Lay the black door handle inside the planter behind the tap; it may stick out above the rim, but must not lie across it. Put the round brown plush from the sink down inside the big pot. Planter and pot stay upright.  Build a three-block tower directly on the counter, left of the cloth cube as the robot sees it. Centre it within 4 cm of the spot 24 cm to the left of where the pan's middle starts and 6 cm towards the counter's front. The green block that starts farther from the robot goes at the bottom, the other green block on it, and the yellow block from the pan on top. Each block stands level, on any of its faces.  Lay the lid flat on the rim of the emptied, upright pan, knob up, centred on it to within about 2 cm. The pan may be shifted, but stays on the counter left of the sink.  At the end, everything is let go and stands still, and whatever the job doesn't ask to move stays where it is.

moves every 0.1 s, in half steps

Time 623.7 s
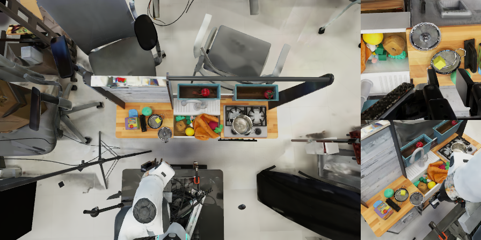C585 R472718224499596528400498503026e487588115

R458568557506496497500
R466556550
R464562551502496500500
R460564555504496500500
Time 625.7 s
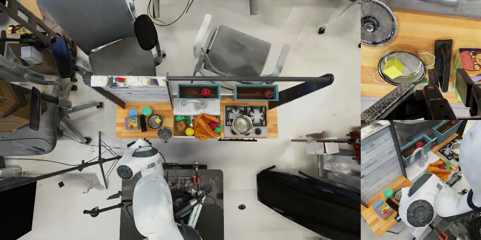C585 R443763248500594535401504488026e488613179

R471552548508496497500
R475546545507498495500
R479540541506498495500
R484528534506500497500
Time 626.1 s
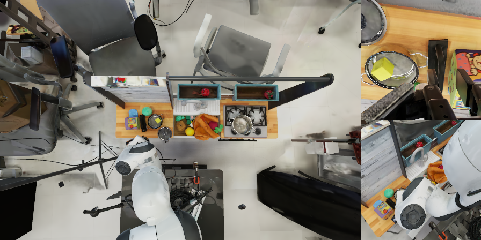C585 R439769251500593536401505487026e486620184

R488522532506498497500
R491518529506500497500
R493516529506500497500
R493516527506500497500
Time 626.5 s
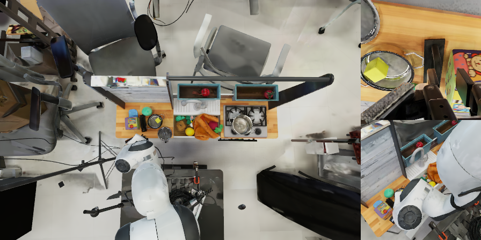C585 R437772253499593536401505486026e485623186

R493516525508500497500
R493516525508498497500
R495512523506500497500
R498508520
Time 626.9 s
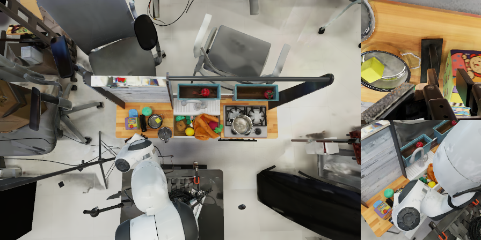C585 R436774254499593537401505485026e484625188

R500504520
R502500518506500495500
R502498516506500495500
R502498516
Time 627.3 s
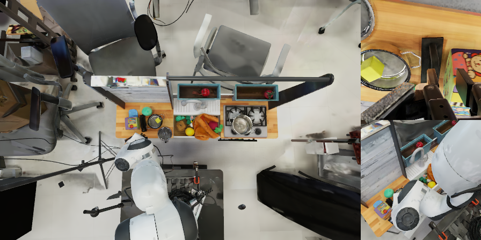C585 R436774255500593538401506485026e484626188

R502498514
R501500510
R502500504
hold
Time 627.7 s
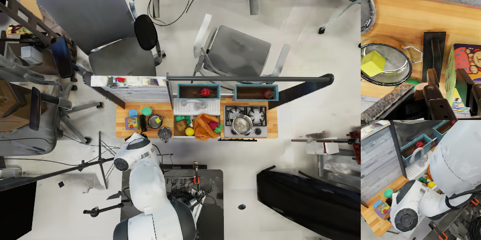C585 R436774257501592539401507485026e483626188

hold
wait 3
R493520511
R488540521
R488560532
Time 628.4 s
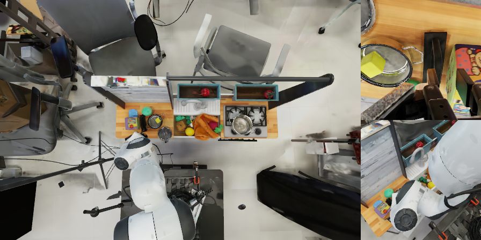C585 R436776258501592539401508486026e483628189

R490572533498498502500
R492568531
R495560529
R493548527500496502500
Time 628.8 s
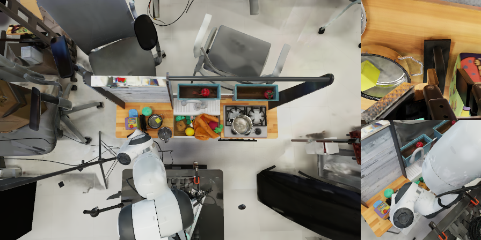C585 R436786261501592539401508486026e482636194

R492530521
R492524517
R494520515
R493518513
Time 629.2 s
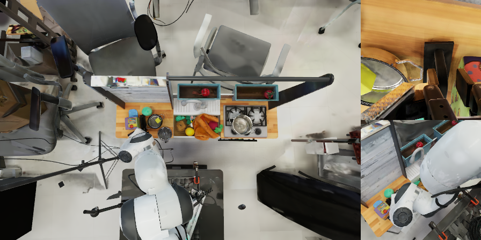C585 R435790264501592539401508485026e482641195

R497518510
R501518508
R505518506
R504516504
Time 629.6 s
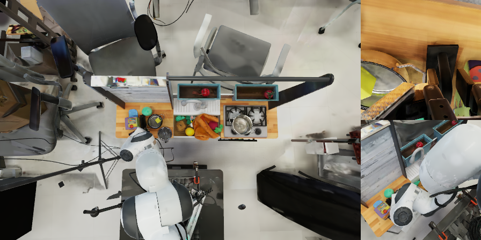C585 R436792265501592539402508484026e482643196

R500510502
R496504502
R496500502
R496498502
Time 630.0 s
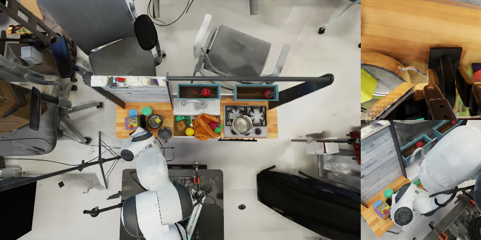C585 R437793265502592539402508484026e482644197

R496500500498498504474
R496500498498498502474
R498502498498500502478
R500502498498500500489
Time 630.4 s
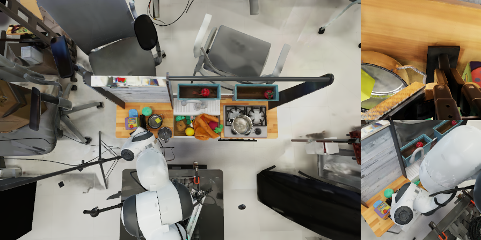C585 R436793265500592539402507484011e482644197

R500502498498500500490
R500502498498500500490
R500500498498500500490
hold
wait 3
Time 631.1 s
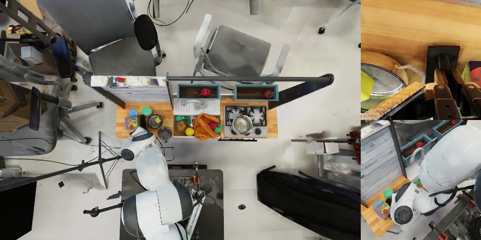C585 R436793265500592539401507484011e482644197

hold
hold
hold
hold
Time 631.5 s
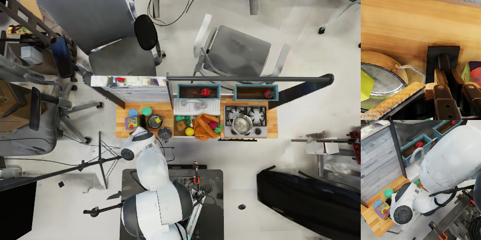C585 R436793265500592539402507484011e482644197

R506492479
R510484461
R512456450
R514430446
R535400458500498496490
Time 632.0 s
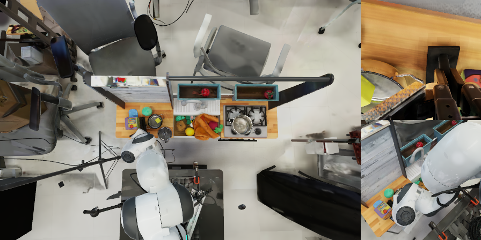C585 R436792261499593537402506483011e483642196

R555376472497494490490
R589368488490488483490
R616372495485484478490
R598404491488486481490
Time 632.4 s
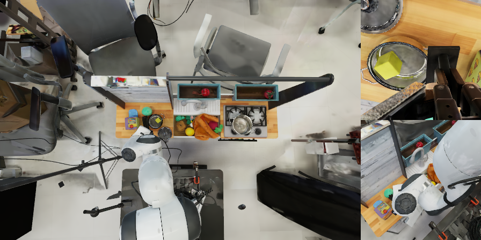C585 R444778262502594533403510478011e486629190

R603414488488478483490
R603420488488470483490
R610416495488460487490
R619410502489452489490
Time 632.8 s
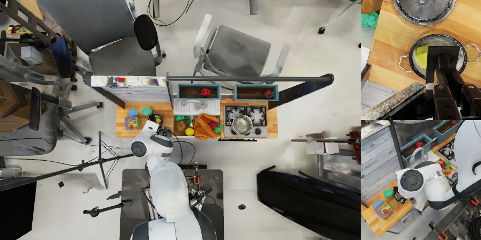C585 R459767265504596528408514464011e495621185

R613416501491454491490
R600424498491456493490
R584436492491460493490
R574440492491462491490
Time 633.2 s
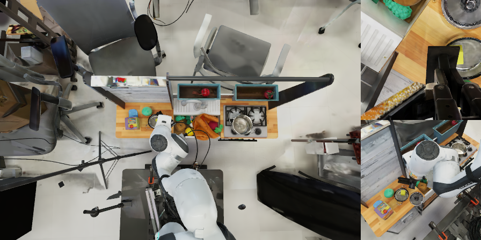C585 R478756270498596526420514442011e511616178

R572442494491462491490
R570444496489462491490
R572444500491462493490
R575446507493460493490
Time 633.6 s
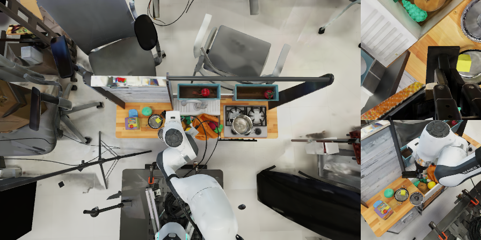C585 R488750272495597523431513429011e520615173

R566452511495464493490
R562456517502462498490
R559458523508460501490
R542472517506468503490e542510477
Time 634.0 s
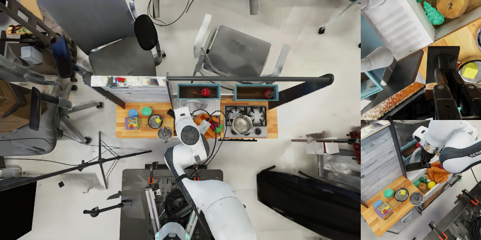C585 R501741276491596526448517417011e529615167

R547474523511468505490
R546472529513462507490
R529474527511470507490
R538472532513468509490
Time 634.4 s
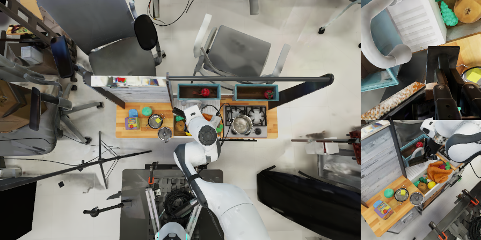C585 R510737280484594530461522411011e537618163

R542472535515464508490
R532476531511470507490
R538476536511468509490
R541474542511466509490
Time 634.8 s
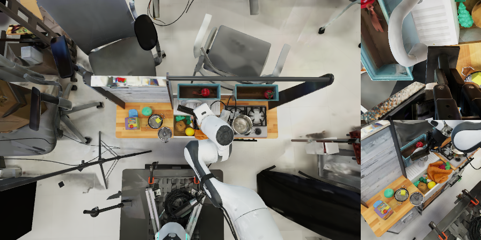C585 R519734285477590536475530408011e546624159

R535474542509468509490
R532476547511464511490
R522480552515458510490
R508492568513460511490
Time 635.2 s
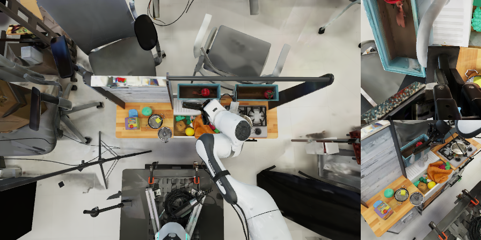C585 R526730292468587538490537408011e553634158

R499504583509468511490
R488510572505478509490
R479522579501486506490
R475530583496490502490
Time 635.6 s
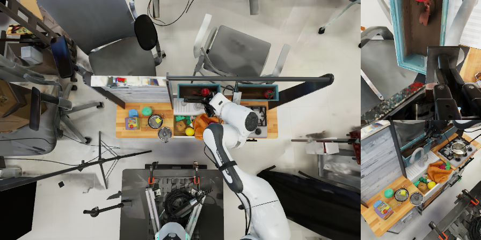C585 R528732302460583540498542409011e555646163

R477530583494494501490
R483540576492496499490
R487544564490496497490
R490544550488496497490
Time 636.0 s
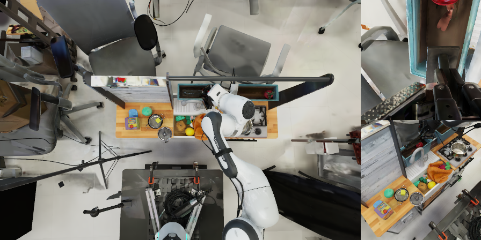C585 R526736312459583539498542409011e551653171

R493538541488496497490
R492528531490498497490
R493522523490498497490
R490520515490498497490
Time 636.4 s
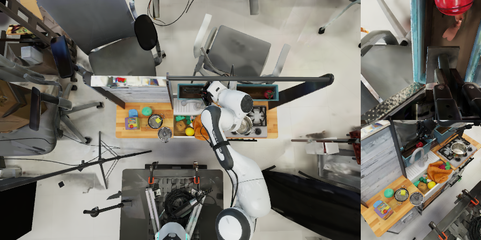C585 R527742317459584537498539408011e546659178

R489518511490498497490
R489518509488496497490
R489518507488496497490
R487518508488496497490
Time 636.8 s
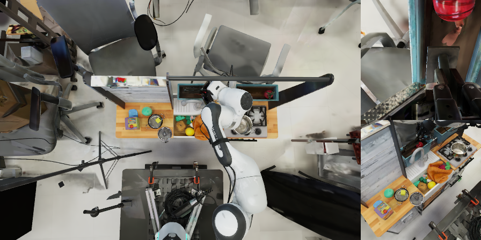C585 R527745318459584534499537407011e544662180

R487512508490498497490
R487508506492498497490
R486502502492498497490
R488500499492496497490
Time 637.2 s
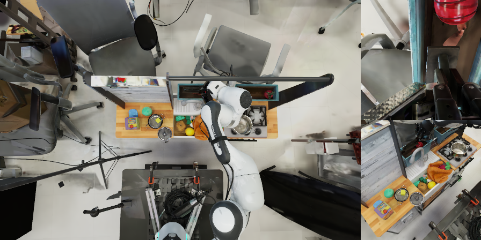C585 R527747319459585534498536407011e543664182

R488498497494496497490
R488496497494496497490
R488496497494498497490
R492498499496498496490
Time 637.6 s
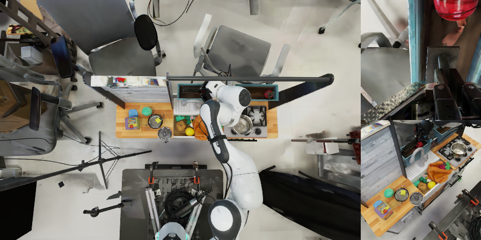C585 R525747319458585531500535406011e541664183

hold
R504498496
R506496495
R505496493
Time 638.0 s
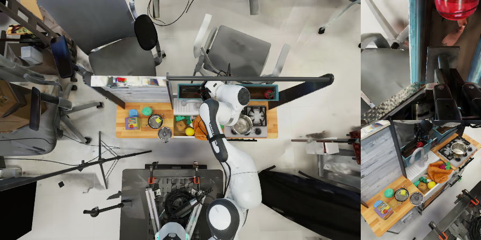C585 R525747319459586531501534406011e541664183

R502496496
R500498496
R498500496
R498502496
R498502496
